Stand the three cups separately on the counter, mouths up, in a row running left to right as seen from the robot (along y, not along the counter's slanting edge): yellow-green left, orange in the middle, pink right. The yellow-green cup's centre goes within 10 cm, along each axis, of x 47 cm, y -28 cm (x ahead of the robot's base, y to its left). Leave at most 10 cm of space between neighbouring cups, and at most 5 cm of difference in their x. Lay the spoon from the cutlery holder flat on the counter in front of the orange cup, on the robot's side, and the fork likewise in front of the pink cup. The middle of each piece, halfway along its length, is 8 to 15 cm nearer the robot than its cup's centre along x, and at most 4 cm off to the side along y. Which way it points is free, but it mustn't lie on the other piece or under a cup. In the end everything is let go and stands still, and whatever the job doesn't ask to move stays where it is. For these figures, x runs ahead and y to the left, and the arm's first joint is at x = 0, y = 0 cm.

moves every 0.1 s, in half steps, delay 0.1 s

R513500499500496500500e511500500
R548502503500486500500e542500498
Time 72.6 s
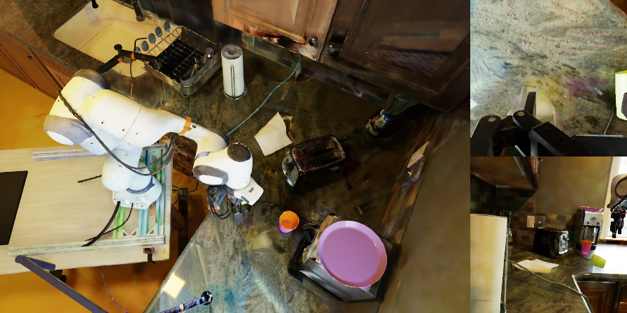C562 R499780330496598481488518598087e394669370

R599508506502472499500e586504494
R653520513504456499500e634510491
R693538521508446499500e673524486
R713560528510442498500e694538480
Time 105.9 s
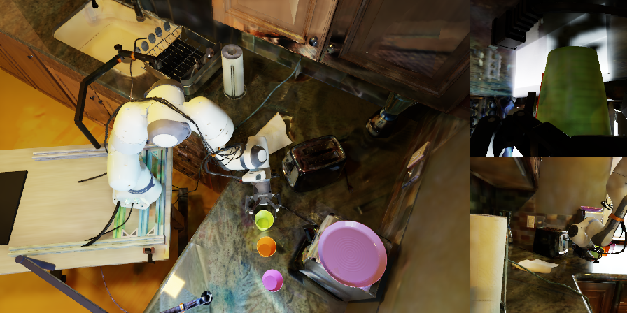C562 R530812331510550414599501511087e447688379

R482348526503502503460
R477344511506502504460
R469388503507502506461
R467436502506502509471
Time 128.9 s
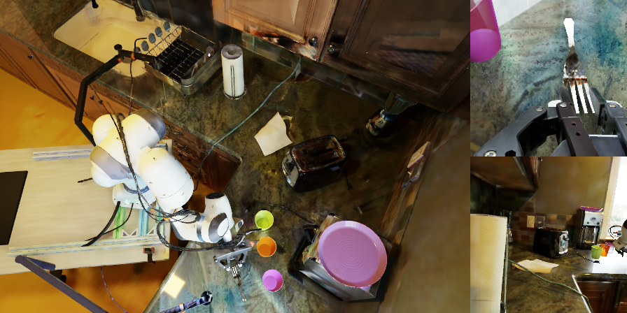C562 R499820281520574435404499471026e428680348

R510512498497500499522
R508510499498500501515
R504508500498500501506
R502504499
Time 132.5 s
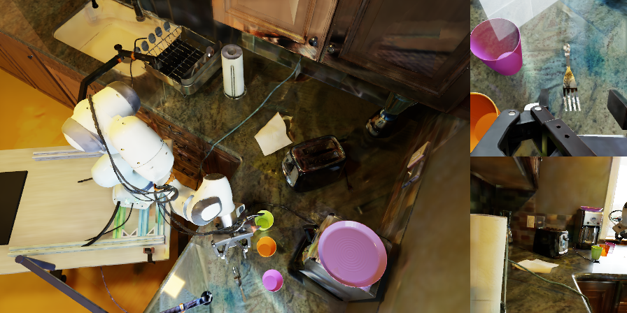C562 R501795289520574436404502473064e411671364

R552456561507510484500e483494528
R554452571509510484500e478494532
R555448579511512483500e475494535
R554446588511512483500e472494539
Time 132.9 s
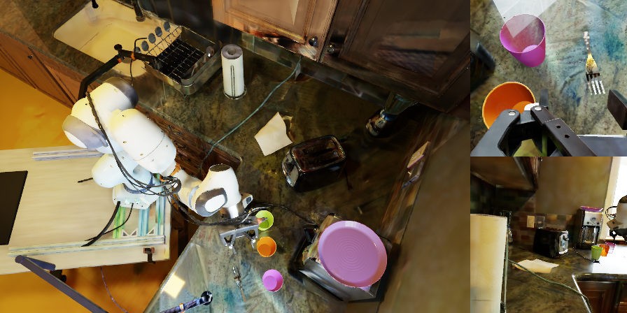C562 R509791298523577440403512478064e409671367

R551444596512512482500e470494540
R548444606513512484500e467494541
R543444616515514483500e463496542
R539444627519514484500e459496544
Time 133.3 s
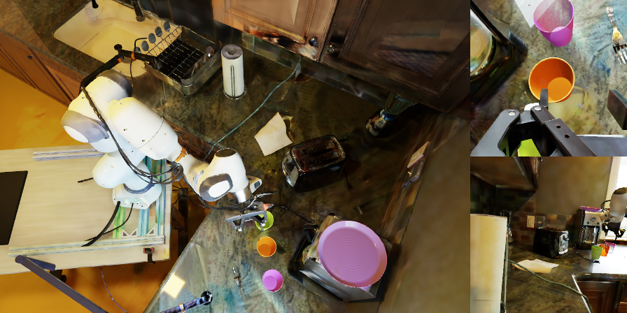C562 R518784313529579446404525485064e406670372

R534444635522514485500e455498545
R526444644525514486500e451498545
R519446654525512486500e447500545
R512448663527512487500e444502543
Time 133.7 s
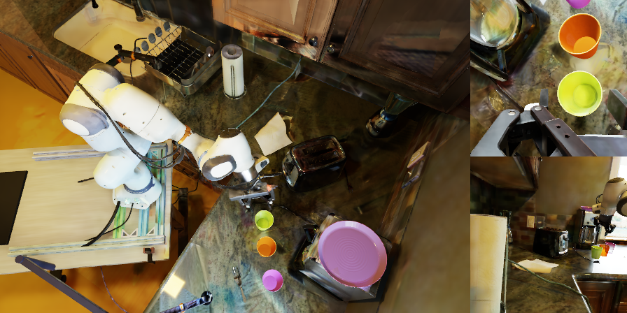C562 R525777334534583456407536496064e402670378

R502452671530510488500e441504542
R494454676533510491500e439506541
R483458681536508492500e434508541
R473460684536506494500e432510540
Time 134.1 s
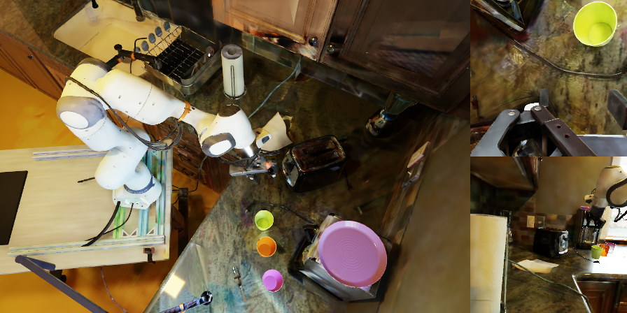C562 R529770361539587470410543508064e395670384

R465462690536504494500e430512536
R455466692537504496500e427514533
R443468694540502497500e424516532
R434472693541500501500e423518528
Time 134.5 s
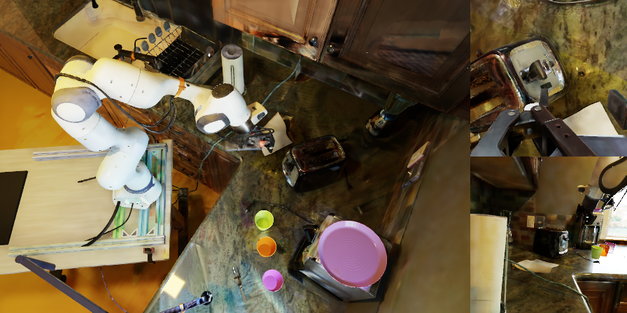C562 R527764390543589489413545521064e387671388

R424474691539498502500e422520526
R417476687540498504500e423522522
R410478686538496504500e423524517
R401480681539494506500e422526515
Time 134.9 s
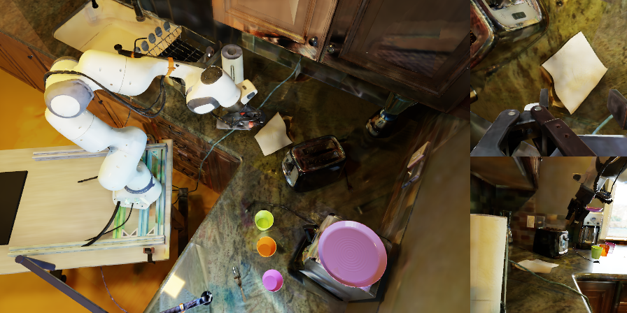C562 R519760419544589510414540531064e378674392

R397482676539494506500e423528513
R391484667538492509500e425530510
R389486660536492510500e428530507
R386488652536490510500e429532504
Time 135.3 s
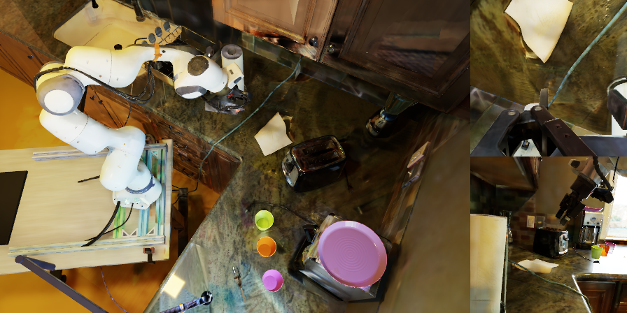C562 R508757444543586528413532537064e370676394

R385488644534490510500e432532501
R383490634532490511500e433532498
R383490623530488510500e436532495
R386492614530488510500e440532494
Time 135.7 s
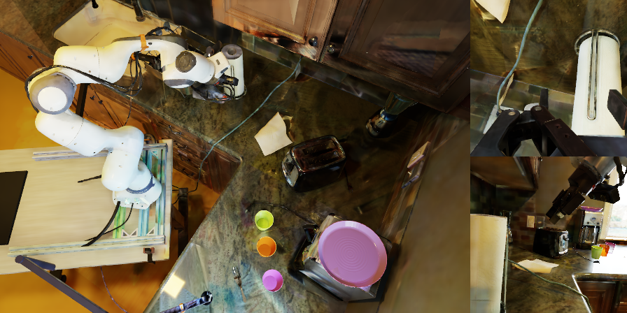C562 R492754468538580547410519540064e361680394

R388494604528488511500e441532493
R393496595525488509500e446532493
R399496587523490508500e450530492
R404498578521490509500e456528492
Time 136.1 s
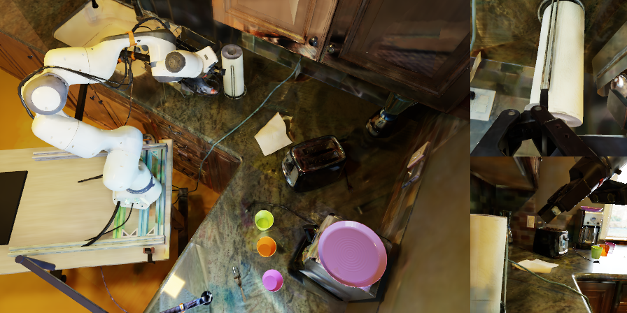C562 R478753484533572561408509539064e354684394

R409498568518490508500e460526490
R418498558516490509500e464524490
R426500548514490508500e468522491
R436500540511490506500e474518493
